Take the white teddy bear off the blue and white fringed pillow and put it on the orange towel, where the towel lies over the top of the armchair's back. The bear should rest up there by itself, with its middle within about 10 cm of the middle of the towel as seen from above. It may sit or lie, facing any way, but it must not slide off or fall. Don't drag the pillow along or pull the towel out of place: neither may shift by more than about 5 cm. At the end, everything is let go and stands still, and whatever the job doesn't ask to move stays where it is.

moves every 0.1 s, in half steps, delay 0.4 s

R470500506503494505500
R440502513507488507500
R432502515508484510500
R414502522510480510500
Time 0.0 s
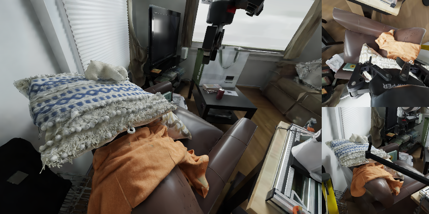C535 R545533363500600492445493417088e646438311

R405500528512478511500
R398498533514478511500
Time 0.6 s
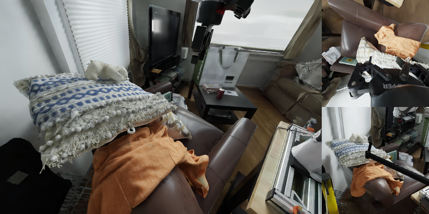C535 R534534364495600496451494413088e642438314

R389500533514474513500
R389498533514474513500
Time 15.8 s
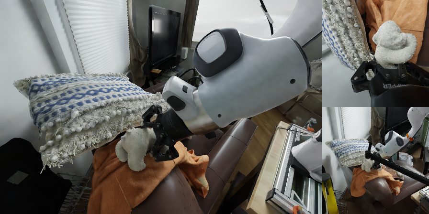C535 R490576310437575520535550421063e606452313

hold
hold
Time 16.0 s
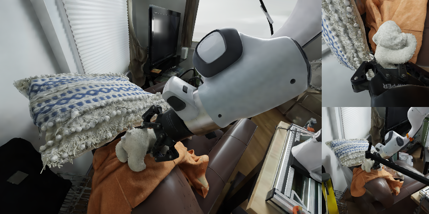C535 R490576310437575520535550421063e606452313

hold
R502500502500502498526
R502498502500502498526
R502498502500502498526
R500498502500500500519
R498496502502500500510
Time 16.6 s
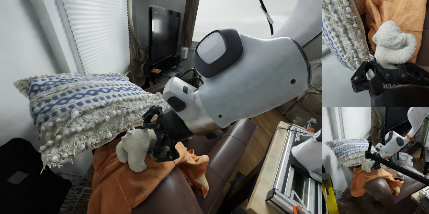C535 R490576310437576520535550421063e606452313

R498494502
R498494502
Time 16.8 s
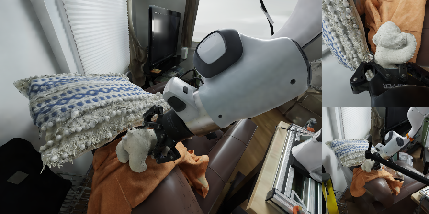C535 R490577310438576520535549420074e606452313

R498496502
R498496502
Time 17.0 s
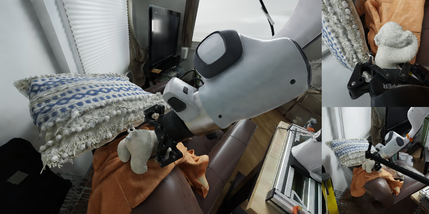C535 R490577310438576520535549420089e606452313

R498496502
R498496502
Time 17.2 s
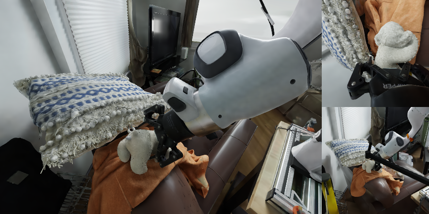C535 R490577310438576520535549420089e606452313

R498496502
R517472497
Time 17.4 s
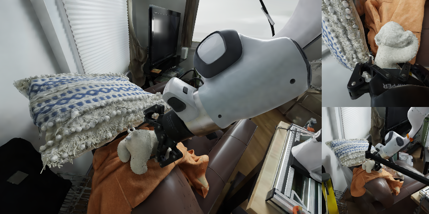C535 R490577310438576520535549420089e606452313

R536450491
R560420484
R582396478
R579374483
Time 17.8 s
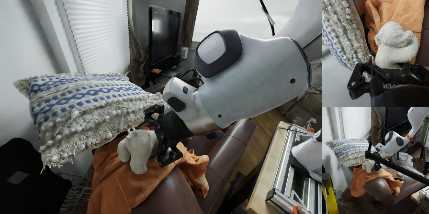C535 R490577310438576520535549420089e606452313

R571360490
R553398498
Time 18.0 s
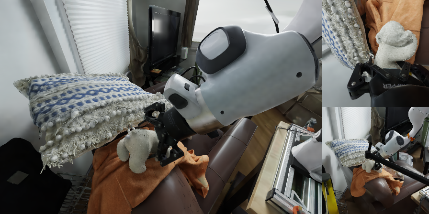C535 R491574309438576520535549420089e609450313

R542442502
R532484504
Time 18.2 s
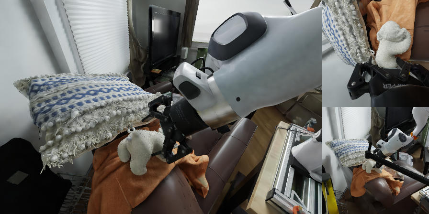C535 R495566307438576519535549420089e616446312

R522508504
R511512504
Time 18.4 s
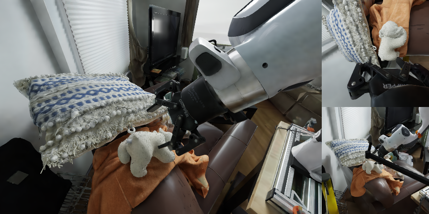C535 R498556306437576519534549420089e625442312

R505510503
R504506503
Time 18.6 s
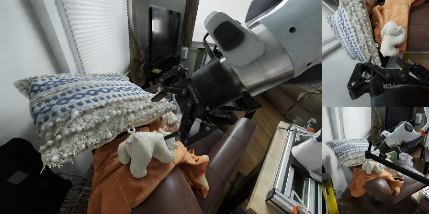C535 R500550305437575519534549420089e631440311

hold
hold
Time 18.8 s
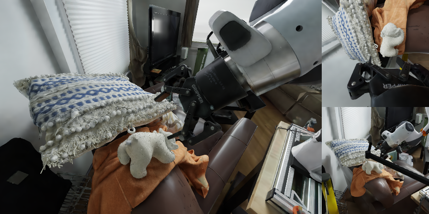C535 R502550306437575519535549420089e632440311

hold
hold
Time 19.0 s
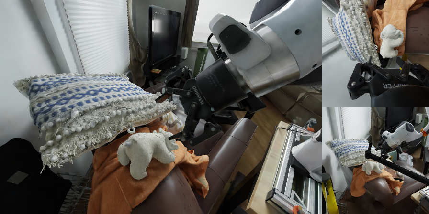C535 R502551306438576520535550420089e632440311

hold
hold
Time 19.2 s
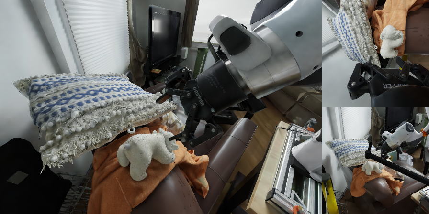C535 R503551306438576520535550421089e632440311

hold
hold
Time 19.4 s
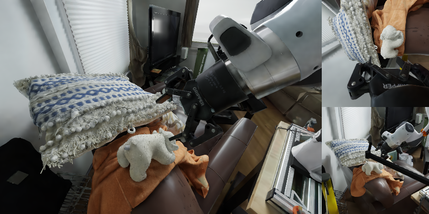C535 R503551306438576520535550421089e632440311

hold
hold
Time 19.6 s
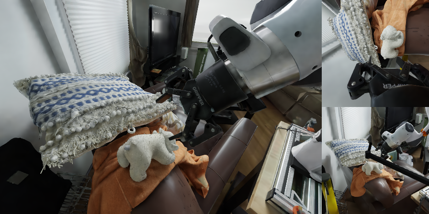C535 R503551306438576521535550421089e632440311

hold
hold
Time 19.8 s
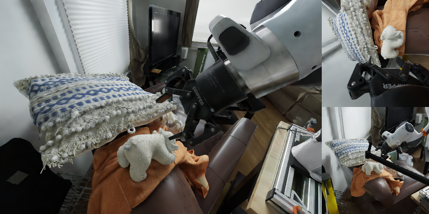C535 R503551306438576521535550421089e632440311

hold
hold
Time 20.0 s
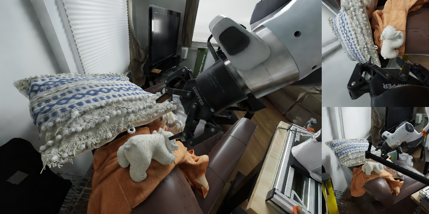C535 R503551306438576521535550421089e632440311

hold
hold
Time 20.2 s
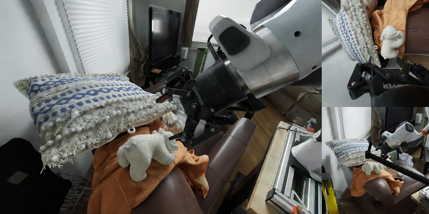C535 R503551306438576521535550421089e632440311

hold
hold
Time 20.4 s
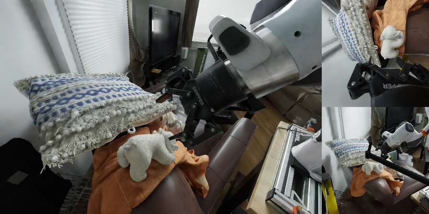C535 R503551306438576521535550421089e632440311

hold
hold
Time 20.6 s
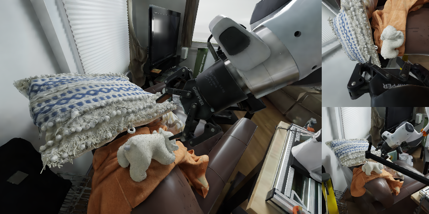C535 R503551306438576521535550421089e632440311

done
